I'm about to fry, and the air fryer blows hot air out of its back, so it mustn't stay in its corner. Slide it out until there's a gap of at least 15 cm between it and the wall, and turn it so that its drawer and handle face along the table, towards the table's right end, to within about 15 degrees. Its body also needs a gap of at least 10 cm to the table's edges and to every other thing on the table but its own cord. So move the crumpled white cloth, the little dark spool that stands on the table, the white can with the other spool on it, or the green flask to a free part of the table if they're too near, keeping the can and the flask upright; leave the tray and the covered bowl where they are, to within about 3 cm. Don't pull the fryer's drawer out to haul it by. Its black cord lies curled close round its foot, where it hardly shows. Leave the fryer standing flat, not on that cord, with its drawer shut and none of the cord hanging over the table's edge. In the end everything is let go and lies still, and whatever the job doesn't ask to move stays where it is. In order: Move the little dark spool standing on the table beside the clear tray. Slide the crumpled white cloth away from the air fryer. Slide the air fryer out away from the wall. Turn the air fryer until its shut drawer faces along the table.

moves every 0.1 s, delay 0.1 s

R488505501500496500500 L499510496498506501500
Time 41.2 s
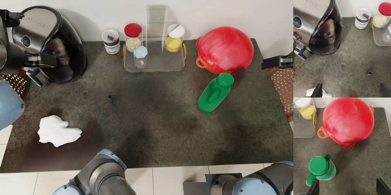C565 R600615330501589546600498502087 L419611329500587550600499502087

R477510503500492500500 L498519492497511503500
R454520506499484499500 L496538485493523506500
R436528508499477499500 L495554479491532508500
R419536510498471499492 L493568473488540510500
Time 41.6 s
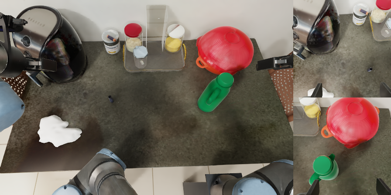C565 R597616331500589546600498506087 L419613328501588548600500496087

R407541511498467499492 L493577469487546512500
R400544511498465499489 L492583467486549513500
R396546511498464498489 L491586465485551513500
R395547510498463498490 L491588465485552513500
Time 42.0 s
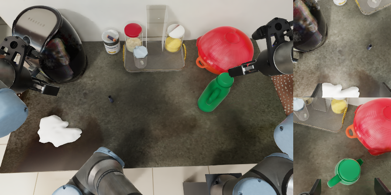C565 R575626334488589543594497533081 L417632321508593536590508458087

R394547510498463498494 L490588464484553513500
R394548510498462498492 L490588465484553513500
R394548510498462499493 L490587465484553513500
R394548510498462499492 L492581468485551513500
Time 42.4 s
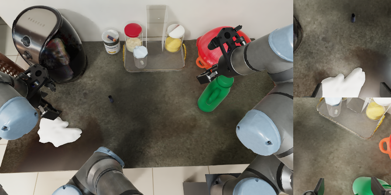C565 R553636337478590537582496557074 L415651313509597522567510427087

R394548510498462499494 L492574471486548512500
R394548510498462498492 L494562477488541510500
R394546511498463499493 L495551482490535509500
R394546511498463499492 L496551485493525506500
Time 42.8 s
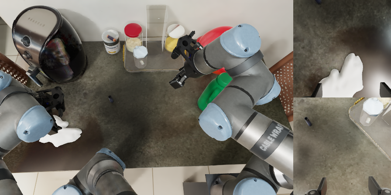C565 R524649341468591526557497582067 L412671305504600506527504404087

R394547511498463499494 L496553486495516504500
R394548511498462499492 L497558489497509502500
R395549511498461498493 L498561492498504501500
R397552510498459498492 L499554495
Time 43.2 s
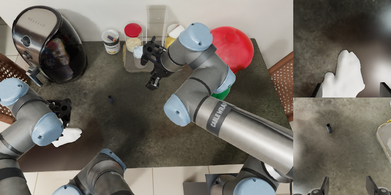C565 R502658344464592515533498594060 L411682303500600501511501401087

R398555509498458498493 L499545497
R407561507498467499494 L500531498
R415567505498477499500 L500519499
R433568502499487500500 L500510499
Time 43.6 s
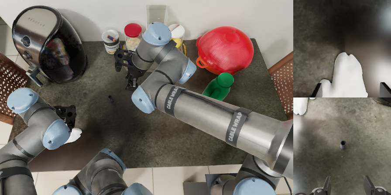C565 R475672347463593499497499600053 L411695301500600500510500400087

R448567500499493500500 L499505499
R464556499 L499502499
R475546498
R484531498
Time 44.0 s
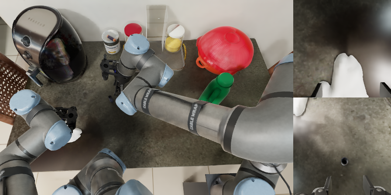C565 R462688347463593495489500599052 L411697301500600500510500400087

R490519499
R494510499
R497505499
R498502499
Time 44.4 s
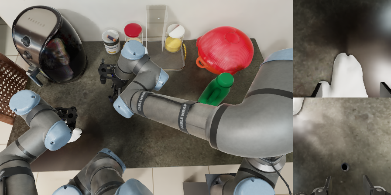C565 R459693347463593495488501599052 L411697301500600500510500400087

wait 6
R497508500 L500510501
R494515498 L500520500
R490525497 L501532500
R487531497 L501541500
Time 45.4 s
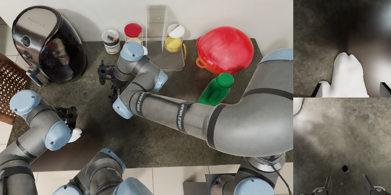C565 R458695347463593495488500599052 L411699301500600500510500400087

R487536496 L501544499
R486537497 L501546499
R488532497 L502540499
R490528498 L502534499
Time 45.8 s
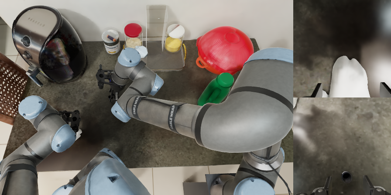C565 R454703346463593495488500599052 L411708301500600500510500400087

R494518499500500500460 L502524499
R496511499500500500460 L501516499
R498505500500500500460 L501509499500500500460
L501504499500500500460
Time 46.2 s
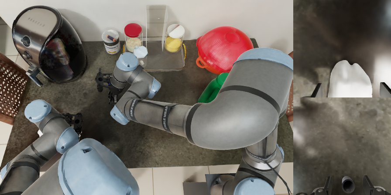C565 R453708346463593495488501599047 L411715301500600500510500400087

R500500500500500500460 L501501499500500500460
R501500500500500500473 L501498499
R501500500500500500482 L501498499500500500460
R501500500500500500482 L501498499500500500460
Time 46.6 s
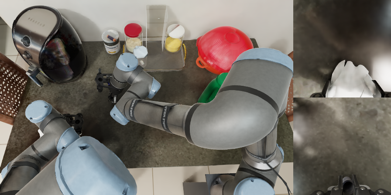C565 R452708346463593495488501599017 L411715301500600500510500400064

R501500500500500500482 L501499499500500499460
L501500499500500499460
L501500499500500499460
hold
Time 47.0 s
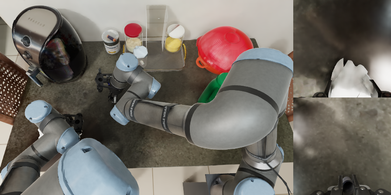C565 R452708346463593495488500599017 L411715301500600500510500400060

hold
hold
hold
hold
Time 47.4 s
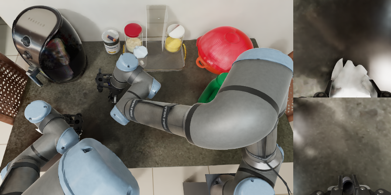C565 R453708346463593495488500599017 L411715301500600500510500400059

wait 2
R500491500 L502490499
R500482500 L502478499
R504471502 L518473498
R508462504 L534470498500499500460
R524465512 L559477496500497500460
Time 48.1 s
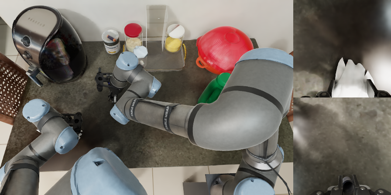C565 R453705346463593495488501599017 L412711301500600500510500400050

R539470518 L580484495500496500460
R555479524 L595491493500495500460
R568487528 L605496491499494500473
R575492531 L609499490499494500486
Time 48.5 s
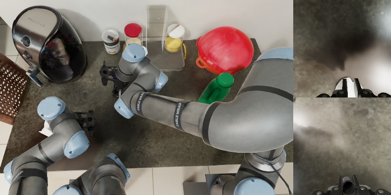C565 R461698349463593495488501599017 L429706300500600500513500401012

R579495533 L611500489499494500490
R580496533 L612500488500494500495
R579497533 L612500489500494500500
R574498531 L612500490500494500500
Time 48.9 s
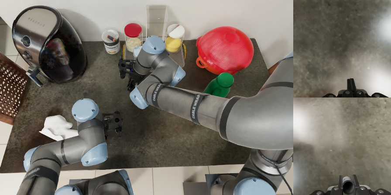C565 R480697357463593495488501599017 L455706298500600500518500402001

R569499529 L612500490500494500500
R558504524 L606500490500494500500
R549509520 L599500491500494500500
R535518514 L585504492500495500500
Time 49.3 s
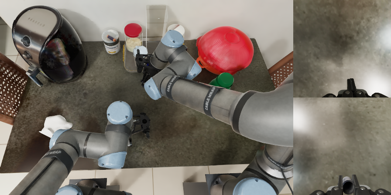C565 R495697363463593495488501599017 L478706296500600500522500402001

R523525509 L572509493500496500500
R513527506 L550516495
R506526503 L532522496
R503523502 L518523498
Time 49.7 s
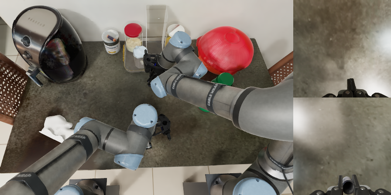C565 R503702366463593495488500599017 L499708294500600500526500403001

R501519501 L509522499
R500515500 L504518499
R500511500 L502513499
R500507500500500500535 L501508499500500500540
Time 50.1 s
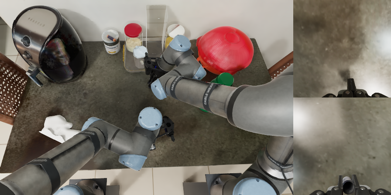C565 R504706366463593495488500599017 L502713294500600500527500404001

R500504500500500500535 L501504499500500500540
R500502500500500500535 L501502499500500500540
R500501500500500500535 L500501499500500500540
R500501500500500500531 L500500499500500500540
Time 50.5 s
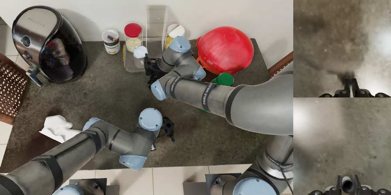C565 R504708366463593495488500599021 L502714294500600500527500404008

R500500500500500500514 L500500499500500500540
L500500499500500500540
L500500499500500500540
L500500500500500500540
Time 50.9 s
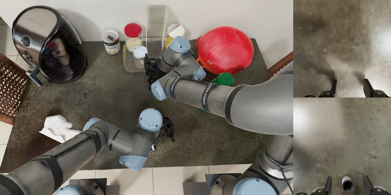C565 R504708366463593495488500599052 L502714293500600500527500404050

L500500500500500500533
L500500501500500500519
L500499501500500500509
L500499501500500500505
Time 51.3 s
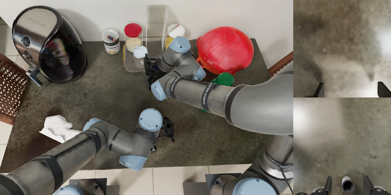C565 R504708366463593495488500599052 L502715293500600500527500404084

hold
hold
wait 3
L500488500
L500476500
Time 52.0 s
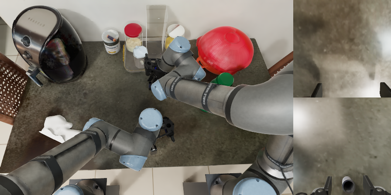C565 R504708366463593495488501599052 L502714293500600500527500404088

L497454500
L495436500
L475432503500502500495
L455434505500504500495
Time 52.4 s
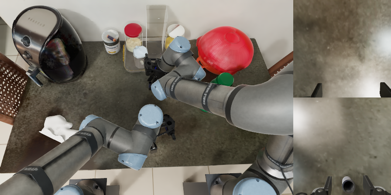C565 R504708366463593495488500599052 L502705294500600500526500404088

L431450508500506500488
L412466511500508500488
L400479513500509500485
L393489512500510500487
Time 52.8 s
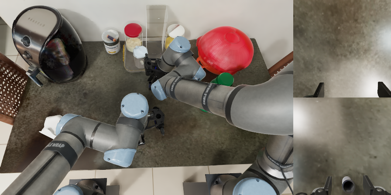C565 R504708366463593495488500599052 L488691297500600500522500402081

L390494513500510500484
L388497512500510500488
L388498512500510500484
L387499512500510500487
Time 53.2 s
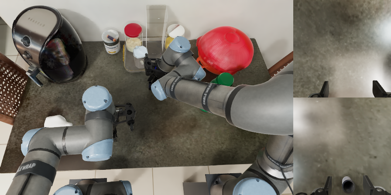C565 R504708366463593495488500599052 L461689301500600500514500401068

L387499512500510500484
L387499513500510500487
L387500513500511500484
L386500514500511500487
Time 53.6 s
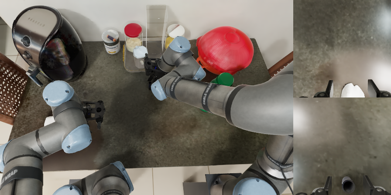C565 R504708366463593495488500599052 L434689305500600500506500400055

L386503513500510500490
L385505513500510500493
L385508512500510500495
L385510512500510500500
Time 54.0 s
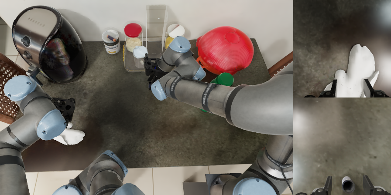C565 R504708366463593495488500599052 L407689309500600500497500400044

L389513511500510500500
L392515511500510500500
L407521509500507500500
L419525508500505500500
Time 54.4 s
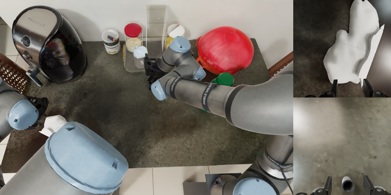C565 R504708366463593495488500599052 L381691312500600500489500401043

L439526506
L454524505
L471518503
L483512502
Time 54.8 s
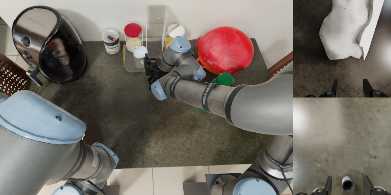C565 R504708366463593495488500599052 L365697314500600500486500401043

L491507501
L496504501
L498502501
hold
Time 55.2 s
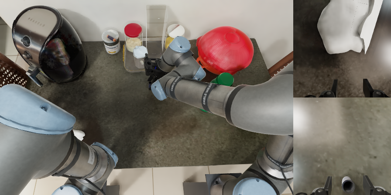C565 R504708366463593495488500599052 L361699314500600500485500401043

hold
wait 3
L501512499
L502524498
L503538498
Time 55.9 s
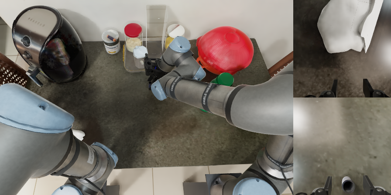C565 R504708366463593495488500599052 L361699315500600500485500401043

L504549497
L510545496
L517539496
L524526496
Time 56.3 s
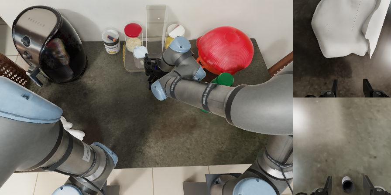C565 R504708366463593495488500599052 L362710314500600500485500401043

L530516496
L537509496
L542504496
L552502496
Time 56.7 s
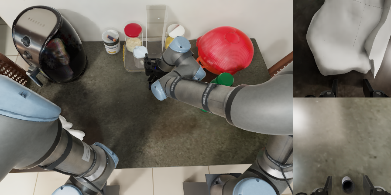C565 R504708366463593495488500599052 L368715313500600500485500401043

L561501495
L568500494
L572500493
L574500493
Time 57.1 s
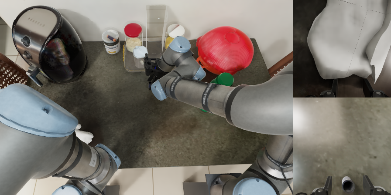C565 R504708366463593495488500599052 L382715312500600500485500401043

L575500493
L576501493
L576501493
L577501492
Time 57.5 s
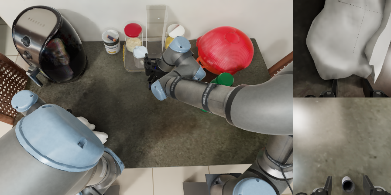C565 R504708366463593495488500599052 L400715310500600500485500401043

L577501492
L577501492
L576501492
L576501491
